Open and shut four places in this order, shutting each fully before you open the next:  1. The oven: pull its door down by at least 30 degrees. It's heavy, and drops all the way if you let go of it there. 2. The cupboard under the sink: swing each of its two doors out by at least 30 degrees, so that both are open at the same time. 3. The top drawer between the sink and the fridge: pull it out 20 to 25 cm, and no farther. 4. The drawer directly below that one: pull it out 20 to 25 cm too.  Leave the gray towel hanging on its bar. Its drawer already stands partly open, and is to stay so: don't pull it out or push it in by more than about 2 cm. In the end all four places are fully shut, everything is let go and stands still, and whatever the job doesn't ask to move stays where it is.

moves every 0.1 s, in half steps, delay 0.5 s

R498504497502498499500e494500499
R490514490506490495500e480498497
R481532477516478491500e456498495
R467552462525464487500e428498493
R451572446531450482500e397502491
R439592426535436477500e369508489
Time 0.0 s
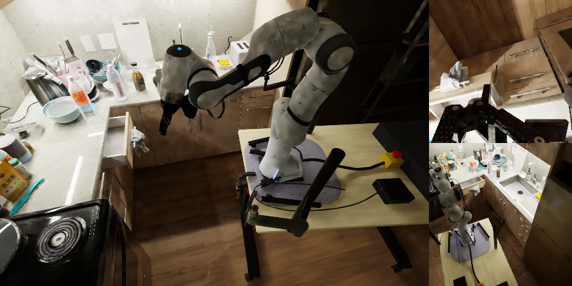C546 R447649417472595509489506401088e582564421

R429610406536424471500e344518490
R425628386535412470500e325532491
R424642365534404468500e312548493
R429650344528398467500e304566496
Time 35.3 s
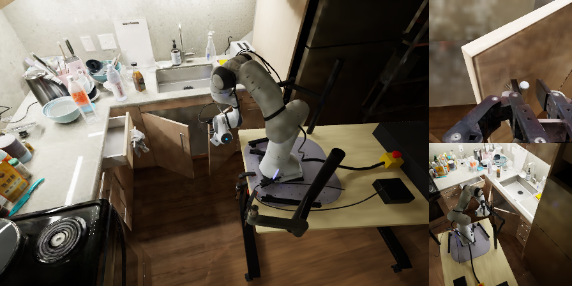C546 R503766549485552584599500517027e519616477

R500504503
R500504503
R500504503
R500504503
R500504503
R500504503
R500504503
R501504502
R501504502
R500506500
R500506500
R500504500
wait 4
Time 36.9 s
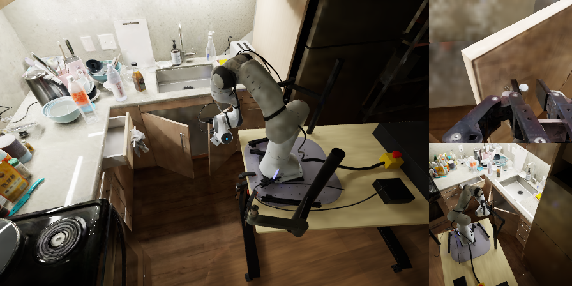C546 R503765549485551585599500517027e519615477

R495514506
R489528513498502497500
R483532517
R480530520499502496500
R467526529500502497500
R457522536502502499500
R437518560504500499511
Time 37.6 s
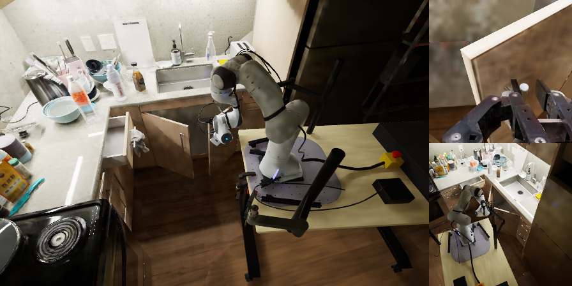C546 R503766550485551585599500517027e519617477

R422516579507500500511
R406516603508500501518
R397516617510498500509
R397514624511496502517
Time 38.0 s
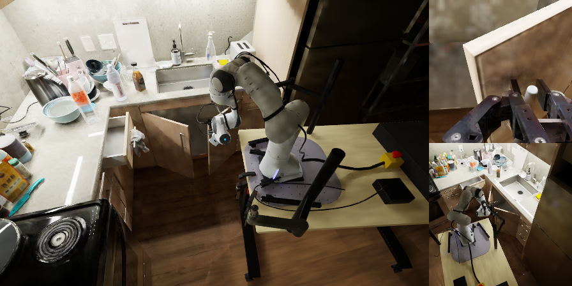C546 R499769553485550585598500518027e518621478

R400514627511494502509
R415516618508496501508
R428516609506496501500
R444516593504496502500
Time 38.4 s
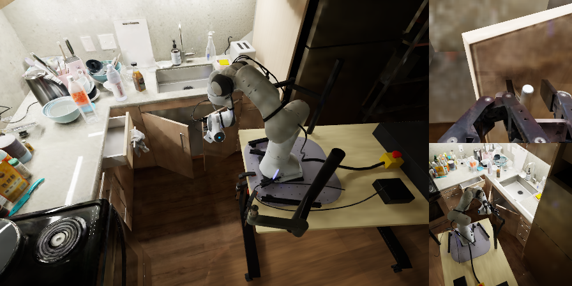C546 R488769565482545587598500520043e518627480

R455514577503496500500
R462514560503498500500
R465512547
R469512535500498500500
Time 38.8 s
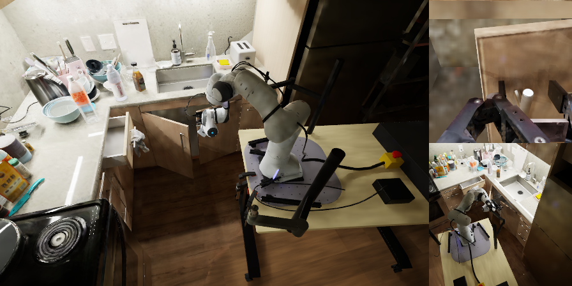C546 R475768583479539590597500523056e519638484

R474512529
R478510524
R481510519
R482508516
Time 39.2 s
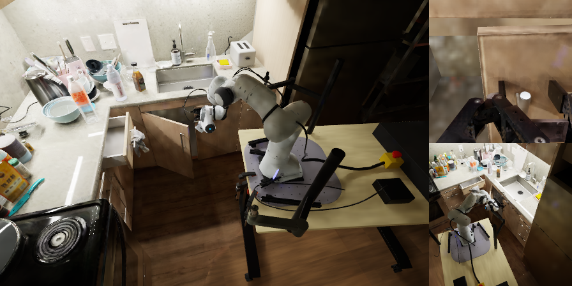C546 R470768595478535591597500524056e522647487

R484506512
R485500513
R486492518
R488486521
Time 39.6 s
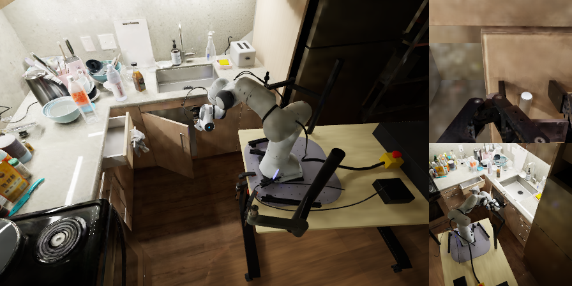C546 R468768601477534591597500525056e524652488

R489482525
R490478527
R490476530
R497466502
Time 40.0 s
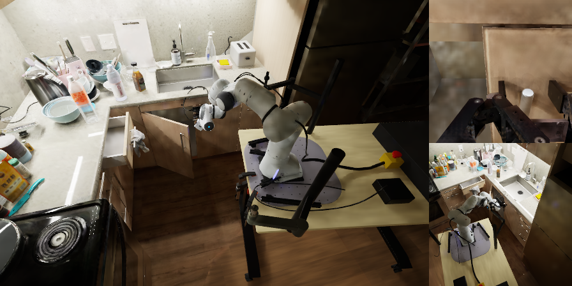C546 R468769601477536590597500525056e524654489

R505456476
R510450456
R513446433
R520446399
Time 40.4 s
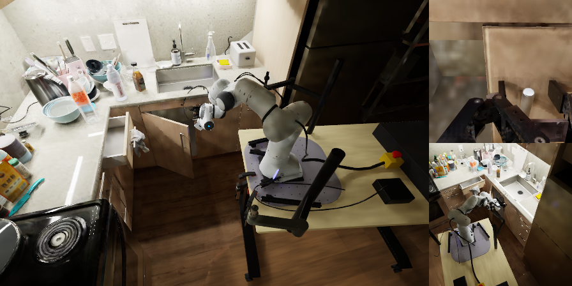C546 R468769601477537590597500525056e525654489

R529446373501502502500
R532456346498506497484e449370433
R530466330494508492484
R523474320493510490478
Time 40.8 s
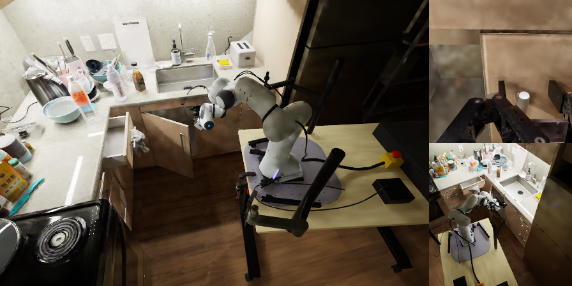C546 R469767601477536590597499525056e524652489

R516478318493510490488
R503478320493512490481
R493476324495512489489
R475470333496512491481
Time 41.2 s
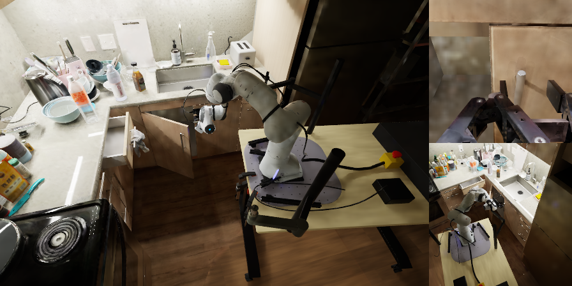C546 R471764586478537590597498524048e519638484

R462464339497512492489
R435462359498512497479
R414462375500512500489
R399464402502512503490
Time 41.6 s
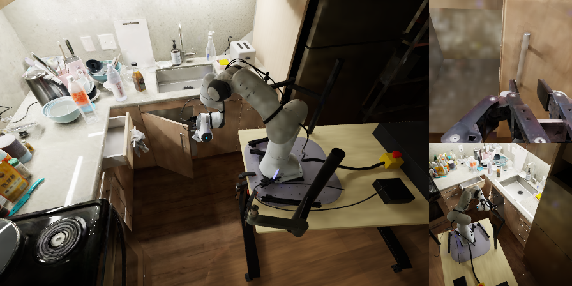C546 R470765561483542589598496520027e512629474

R392470426502512503500
R403478465501510504500
R415486495498508504500
R453492514500506503500
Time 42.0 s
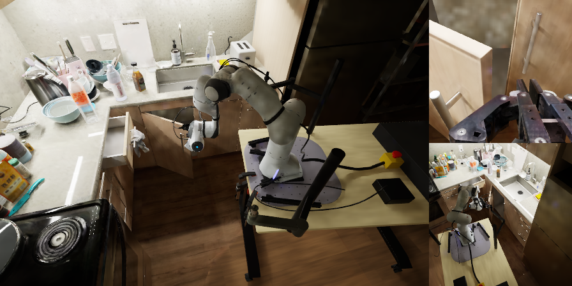C546 R460763538488545588599495516007e508624465

R482494516501502502500
R500502507
R503504498
R501504494
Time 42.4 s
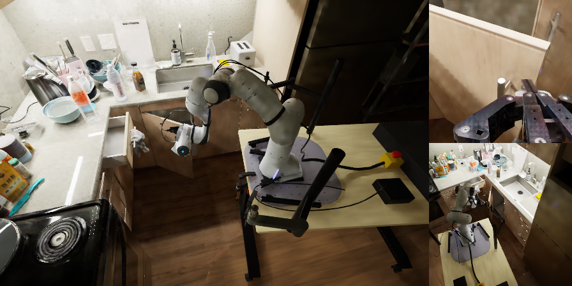C546 R445759526490545589599498513000e505623459

R499504491
R499504491
R499504491
R499504491
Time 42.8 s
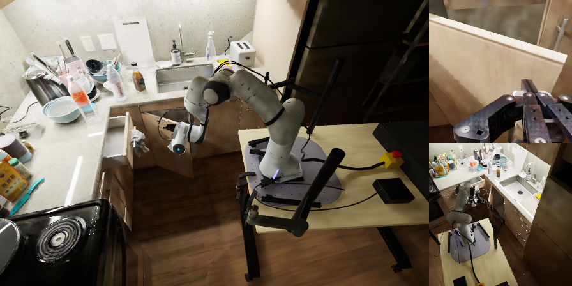C546 R439756530490544589599500511000e505625460

R499504491
R500502493
R499500496
hold
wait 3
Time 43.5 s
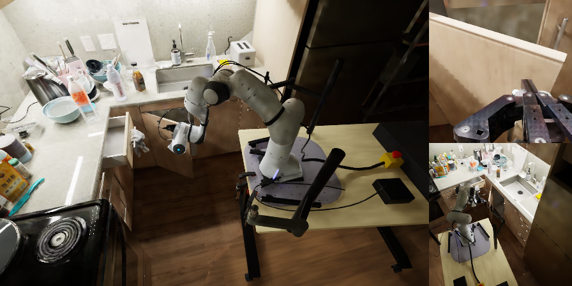C546 R439756529490544589599500511000e505625460

hold
hold
hold
hold
hold
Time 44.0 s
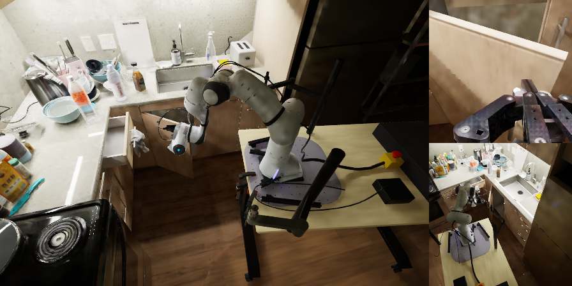C546 R439757529490544589599500512000e504625459

hold
hold
R493510515
R486524532
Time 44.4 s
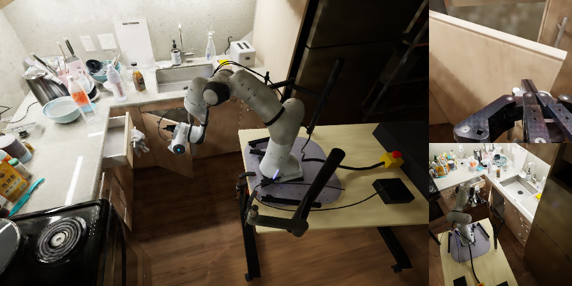C546 R439757529490544589599500511000e504625459

R487528544
R489532550
R502528548498498501500
R513520545
R518516549500494503500
R519512553500492503500
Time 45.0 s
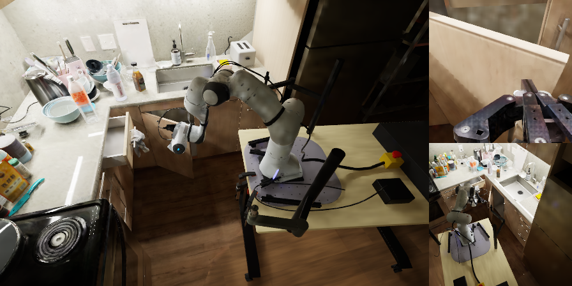C546 R439757530490544589599500511000e504625459

R519518573501490504500
R519522590502488506500
R519524617502484506500
R518526637503480508500
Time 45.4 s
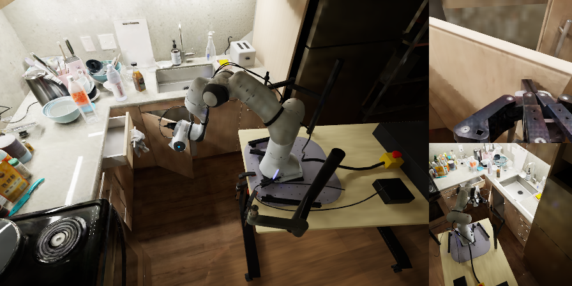C546 R440758537490544589599499511000e505628462

R515524653503478508500
R509524659503476508500
R501522650502478506500
R494522638502478506500
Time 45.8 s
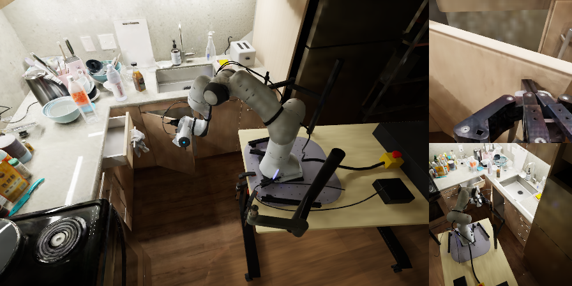C546 R443759547486544589599498516000e507629466

R488522613502482506500
R484522593501484504500
R483522572501488504500
R482522557501490504500
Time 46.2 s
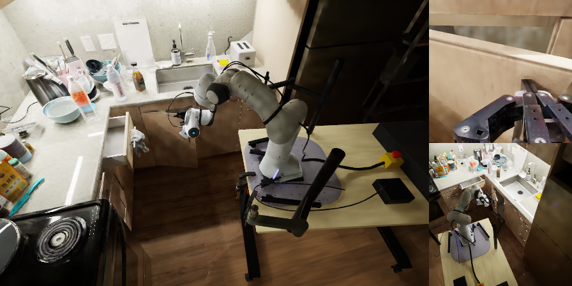C546 R447759569476542587596499527000e512634474

R486522545501492504500
R490522537500494503500
R494520532
R497520530501498502500
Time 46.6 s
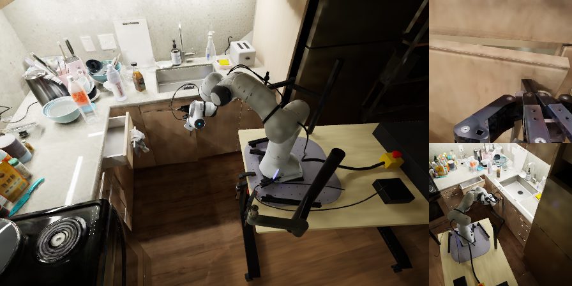C546 R447758586470542586594499534000e517641482

R499518526
R499516523
R501514522
R504510522
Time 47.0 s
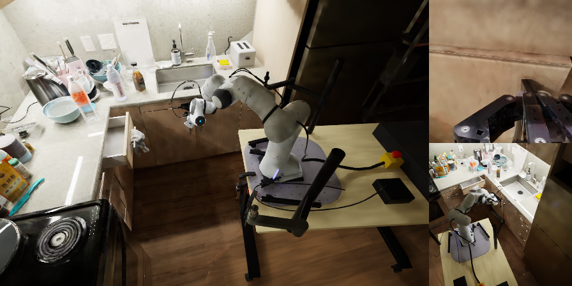C546 R446759592467542585593500536000e519647484

R505506524
R507502527
R510500530
R509498533
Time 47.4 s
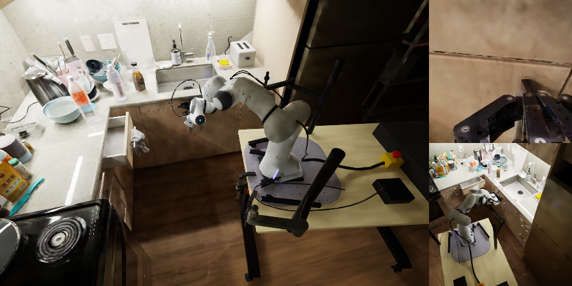C546 R445759594466541585593499537000e520650485

R517488507
R527480483504504502500
R537472463506504501500
R545466443
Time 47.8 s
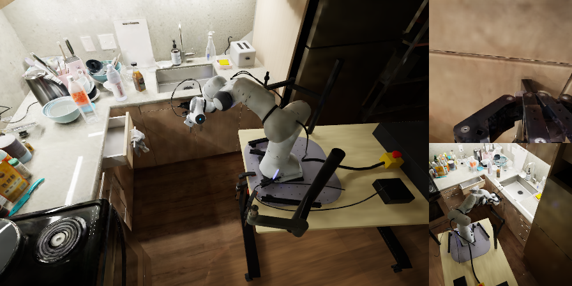C546 R444759594466543584592499538000e520651485

R574460442513496483514
R606456448521490465508
R638458479528486453511
R657458505530484446500
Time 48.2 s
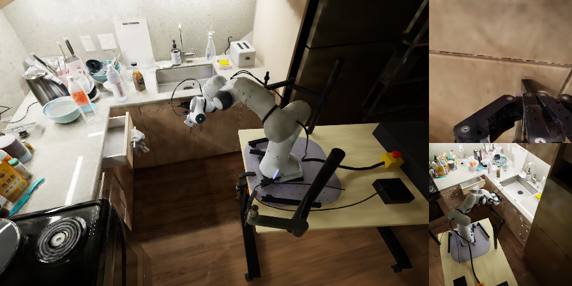C546 R445758594466543584593499538000e520649485

R670464523529486444512
R671468531527486446506
R670474533524488445510
R664478529524488445500
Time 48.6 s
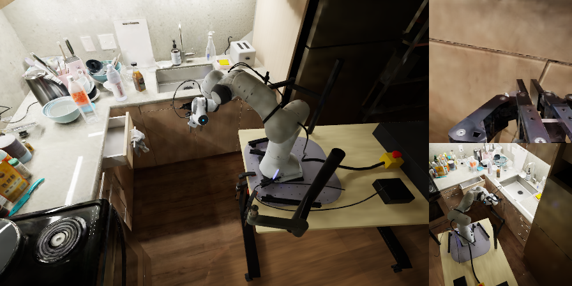C546 R454754589469542585591487539011e517637482

R661482524522488445509
R659484521519488444500
R658484514516490444509
R659484511515490442505
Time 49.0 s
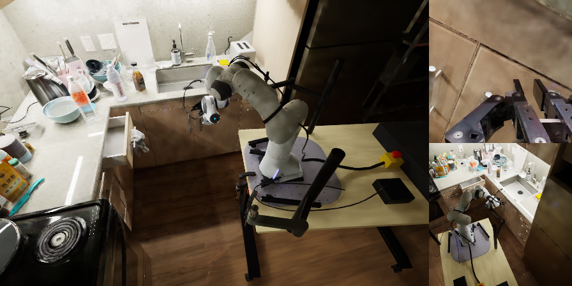C546 R480750595476539589580456540021e517629480

R660482502511492440508
R659484498508492440505
R659484491504492438505
R658486486500490436500
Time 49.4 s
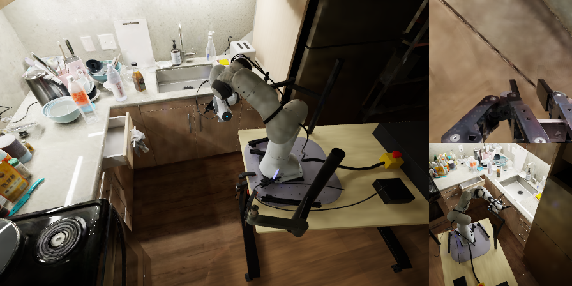C546 R508747602486536592562431537031e518627480

R654486480497492435500
R650488475495492435500
R617494481494494440500
R592502490492494449500
